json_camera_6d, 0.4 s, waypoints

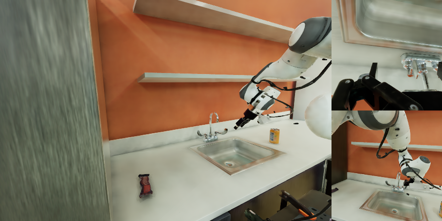R 533 128 991, -32 75 58, -80 11 -59, 84. Camera 407, -4 -99 -14
{"arm": {"position": [0.533, 0.128, 0.991], "rotation": [0.504, 0.653, -0.566, -0.803, 0.111, -0.586], "gripper": 0.084}}

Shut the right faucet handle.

{"arm": {"position": [0.484, 0.156, 1.032], "rotation": [0.516, 0.614, -0.598, -0.807, 0.115, -0.579], "gripper": 0.084}}
